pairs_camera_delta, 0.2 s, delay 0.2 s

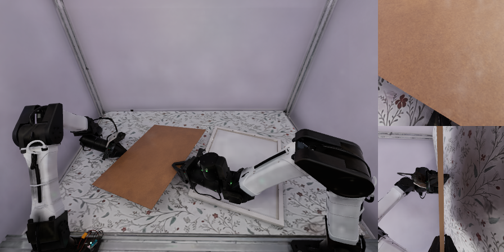R -50 147 662, -78 -16 60, 24 82 52, 2. L -288 129 838, 87 39 31, 1 61 -80, 0. Camera 650, -2 -77 -63

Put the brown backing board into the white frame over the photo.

R: position x=+8 y=-2 z=-1 rotation rx=-0.1 ry=-0.1 rz=-0.1 grip=-2 | L: position x=+23 y=-7 z=-7 rotation rx=+1.0 ry=+0.0 rz=-0.9
